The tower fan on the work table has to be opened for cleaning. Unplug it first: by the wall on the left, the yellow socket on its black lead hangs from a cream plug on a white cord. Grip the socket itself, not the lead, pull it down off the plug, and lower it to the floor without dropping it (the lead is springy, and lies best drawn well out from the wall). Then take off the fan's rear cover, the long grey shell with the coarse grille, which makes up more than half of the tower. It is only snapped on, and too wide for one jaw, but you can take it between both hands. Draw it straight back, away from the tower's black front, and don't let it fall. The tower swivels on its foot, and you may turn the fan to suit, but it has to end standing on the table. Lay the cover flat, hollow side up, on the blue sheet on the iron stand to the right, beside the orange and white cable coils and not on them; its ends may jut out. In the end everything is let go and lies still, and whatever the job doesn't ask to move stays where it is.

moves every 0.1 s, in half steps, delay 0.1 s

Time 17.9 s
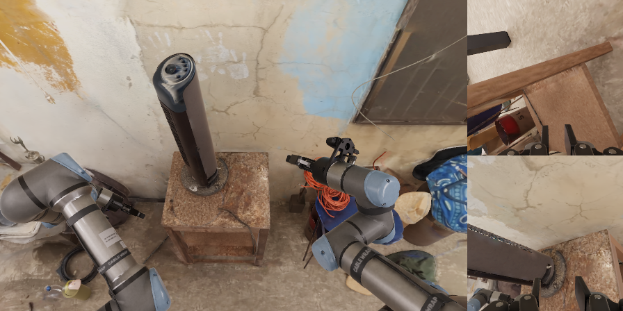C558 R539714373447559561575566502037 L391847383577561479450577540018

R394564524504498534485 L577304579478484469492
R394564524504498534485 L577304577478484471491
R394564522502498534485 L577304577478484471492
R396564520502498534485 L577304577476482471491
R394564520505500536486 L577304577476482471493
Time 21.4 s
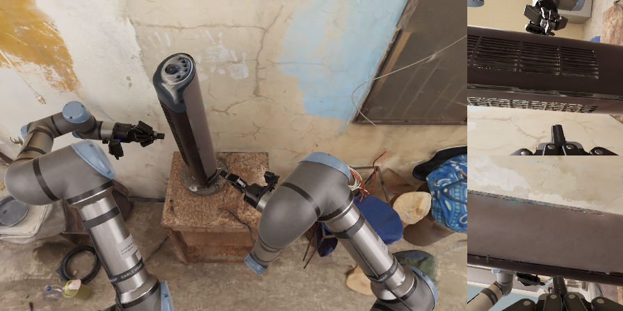C558 R485749382422504562516598514001 L431748421599510493490599491001

hold
hold
hold
hold
hold
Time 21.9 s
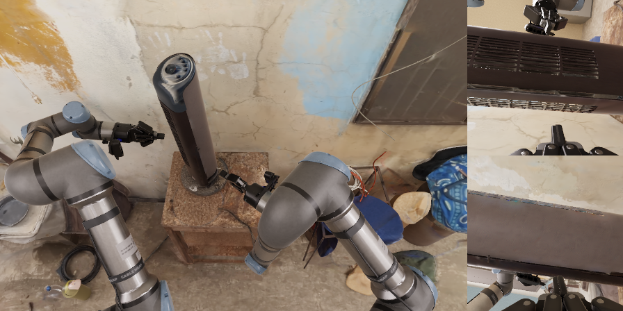C558 R485749382422504562516598514001 L431748421599510493490599491001

hold
hold
hold
hold
hold
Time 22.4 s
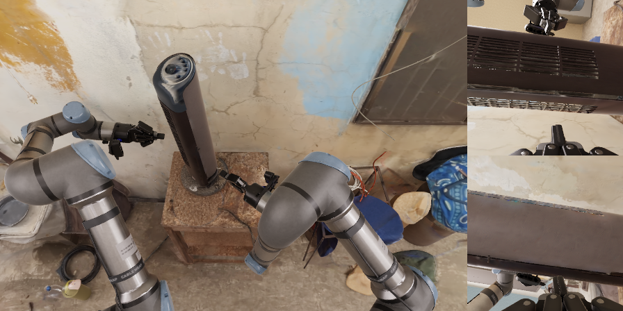C558 R485749382422504562516598514001 L431748421599510493490599490001

hold
hold
hold
hold
hold
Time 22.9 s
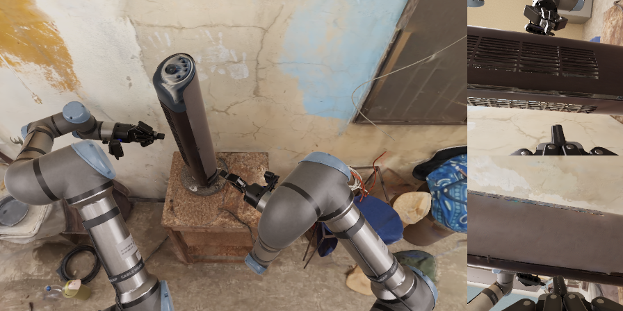C558 R485749382422504562516598514001 L431748421599510493490599490001

hold
hold
hold
hold
hold
